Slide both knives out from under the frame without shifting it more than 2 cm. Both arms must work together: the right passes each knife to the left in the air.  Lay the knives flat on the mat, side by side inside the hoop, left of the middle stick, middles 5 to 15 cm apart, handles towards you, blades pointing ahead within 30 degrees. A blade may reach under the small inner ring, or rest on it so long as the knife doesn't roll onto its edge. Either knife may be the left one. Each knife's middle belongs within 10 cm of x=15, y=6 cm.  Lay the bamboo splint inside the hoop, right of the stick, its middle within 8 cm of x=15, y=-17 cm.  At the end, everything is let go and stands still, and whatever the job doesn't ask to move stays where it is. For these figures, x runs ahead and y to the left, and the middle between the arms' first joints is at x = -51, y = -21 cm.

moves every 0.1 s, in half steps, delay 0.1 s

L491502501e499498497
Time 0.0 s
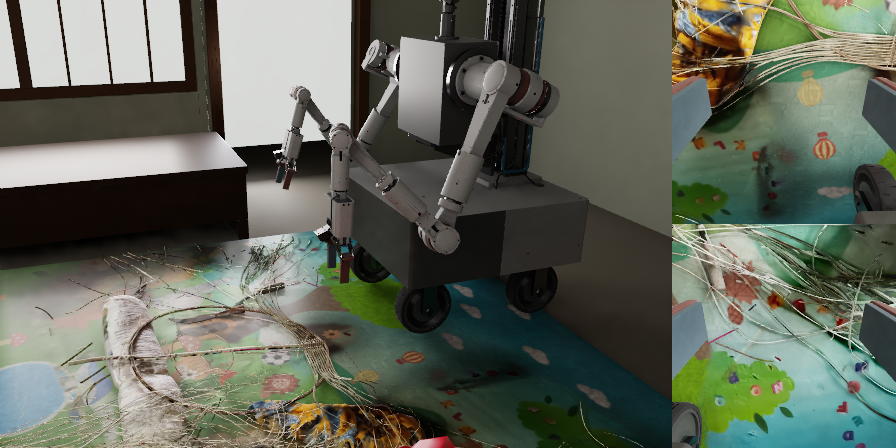C520 R452663783475596488464502593078e516652826 L502661593498600500467499594078e563640607

L471508509497498503500e496496494
L441518516491494507500e493492491
L418528525488492508500e486488486
L402538534488490510500e482482480
L393548546487488512500e479480477
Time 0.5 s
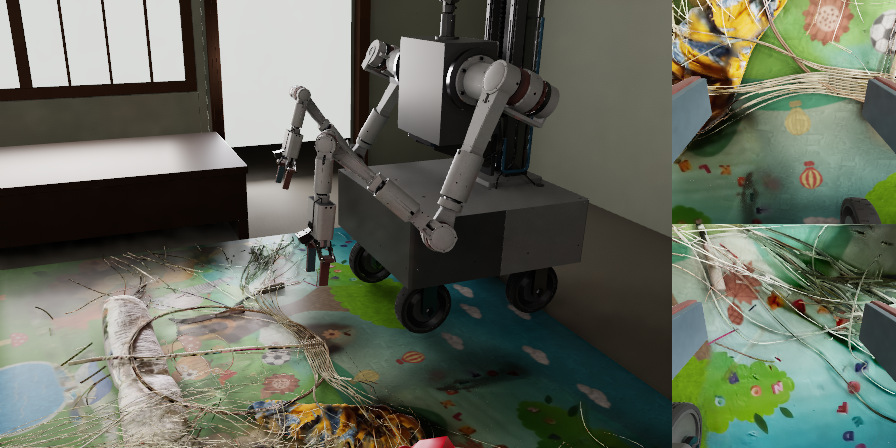C520 R452663783475596488464502593078e516652826 L483667598490599493460503592078e561637604

L395560553486488516500e479478477
L402574557487490517500e479476477
L416586559490490515500e479476477
L434590552490490515500e480476480
L448594547492490516500e482476480
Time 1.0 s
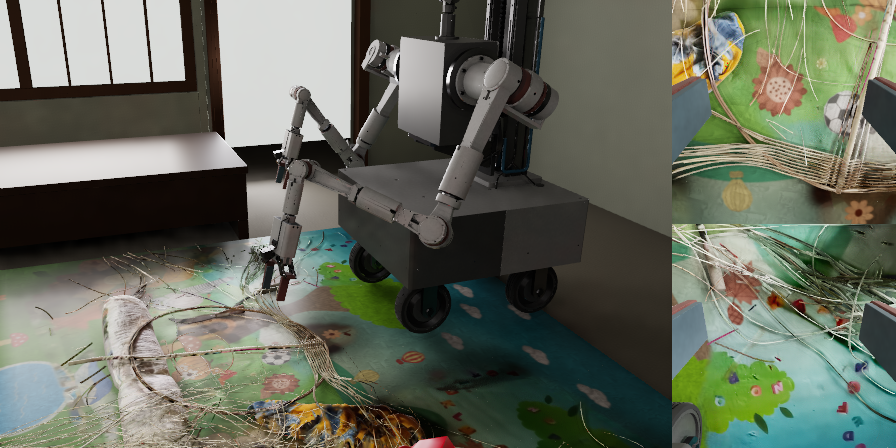C520 R452663783475596489464502593078e516652826 L457687614476595481448504585078e556631598

L463592535495492513500e483478483
L476584525496494511500e484480486
L486572516497496509500e489484490
L495554509498498506500e492490493
L499528502e497494497
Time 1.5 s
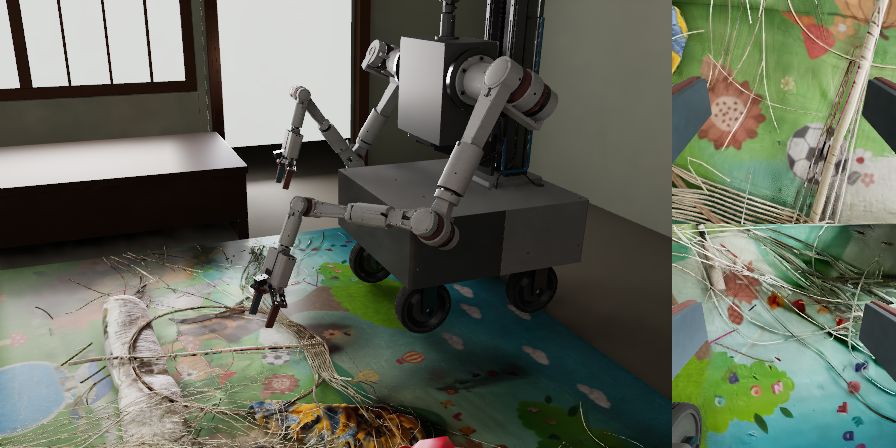C520 R452663783475596489464502593078e516652826 L451708621468592477442500581078e552626594

L500510500e498498499
hold
hold
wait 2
R496500494e497500501
R485504477499496504500e493498506
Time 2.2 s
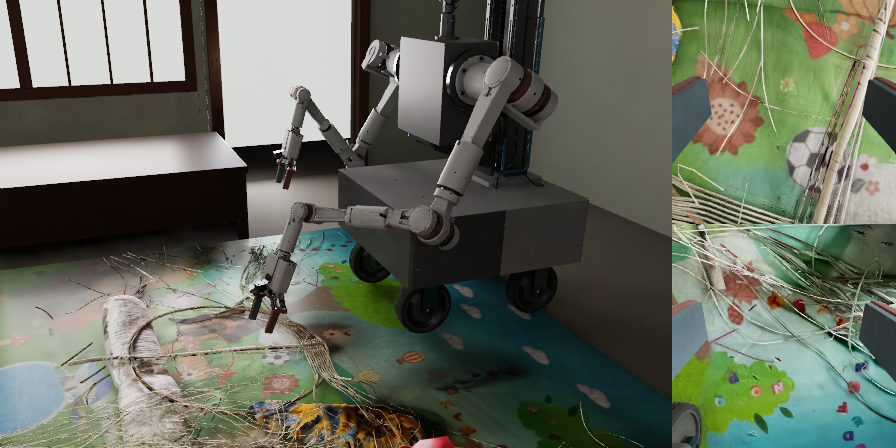C520 R452663782475596489464502593078e516651827 L450709620467592477442500582078e551626594

R474510456498490510500e489496513
R467518439498486512500e482492519
R465526421498484512500e473488522
R470534410496484511500e467484526
R476548404495484509500e465482530
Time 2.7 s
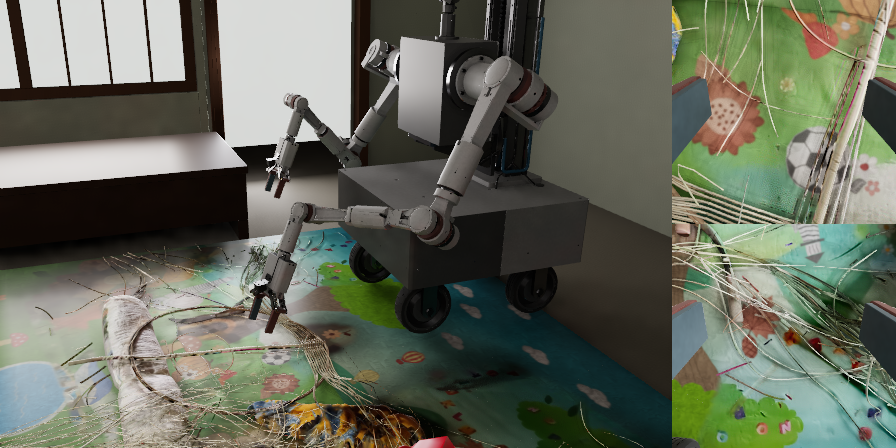C520 R443668763466592481452501588078e511649832 L450709620467592477442500582078e551626594

R486564405495484507500e464480534
R497578411494484504500e465476538
R506592426494486500500e465474542
R514600445494490498500e467472543
R517604466495494496500e469472542
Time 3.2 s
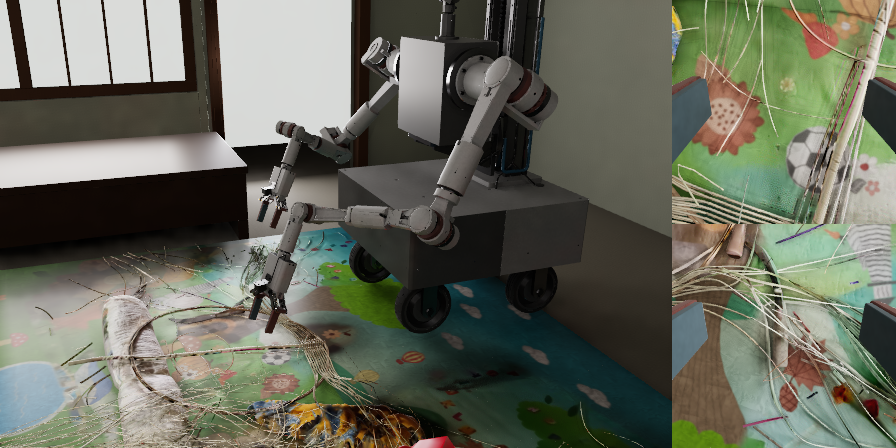C520 R442689740467589469442506581078e502643841 L450709620467592477442500582078e551626594

R518606485496498492500e473472539
R516598502496502492500e477474534
R512588513498504493500e479476533
R511574521498504493500e484480526
R506554519e490484522
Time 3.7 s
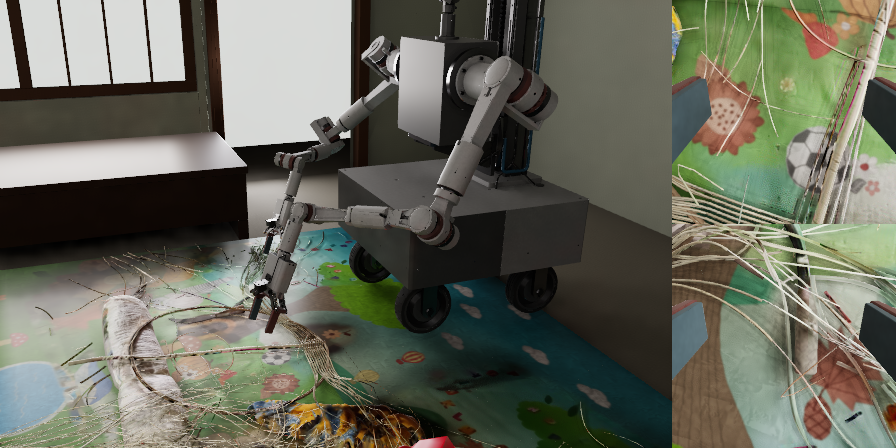C520 R447713738473590465443514581078e496637849 L450709620467592477442500582078e551626594

R503532516e493490512
R502512507e497496503
hold
hold
hold
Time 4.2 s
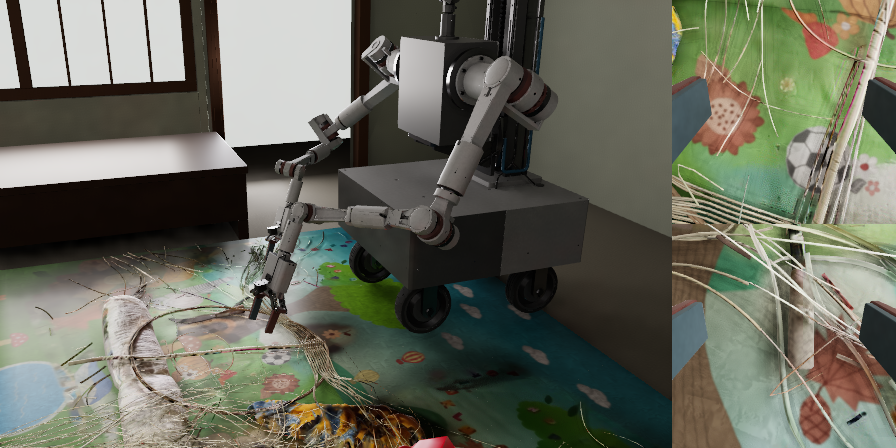C520 R447718740473590466443514581078e496637851 L450709620467592477442500582078e551626594

hold
R507538509501500496500e512510496
R526608527506498489500e537528486
R535626537509498488500e542532484
R525566518505500493500e522518491
R510516502
R501500498
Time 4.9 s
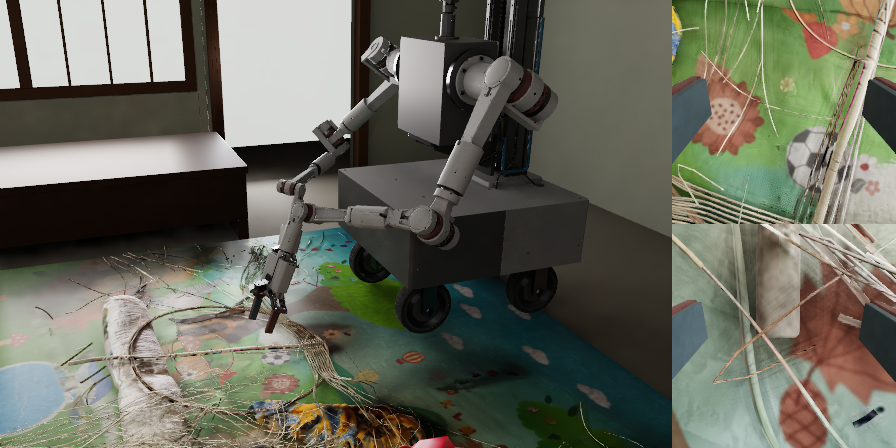C520 R452737746479593470444514582078e501640850 L450709620467592477442500582078e551626594

hold
hold
hold
R500502500500500500467
R501504498500500500467
R501504498500500500476
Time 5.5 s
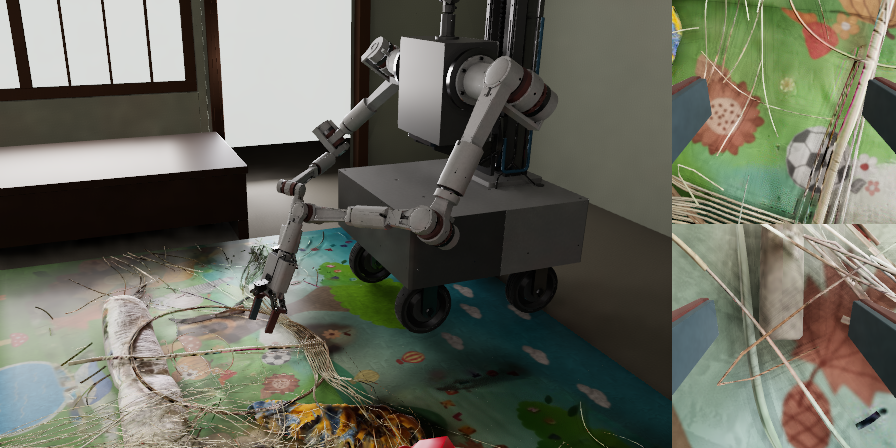C520 R452737746479593469444514582051e502641849 L450709620467592477442500582078e551626594

R501504498500500500495e522516491
R499504497e525518490
R503506497
R503504499
R502504501
